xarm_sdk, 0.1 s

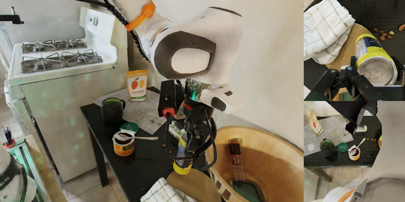R 436 -266 176, -5 1 -100, 76 65 -3, 58. Camera 124 -424 537, 59 60 -54, 73 -68 5
arm.set_servo_cartesian([436.5, -266.1, 176.5, -178.4, -2.4, 130.4])
arm.set_gripper_position(557)

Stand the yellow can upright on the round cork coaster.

arm.set_servo_cartesian([438.1, -271.0, 160.4, -179.2, -0.5, 130.4])
arm.set_gripper_position(170)
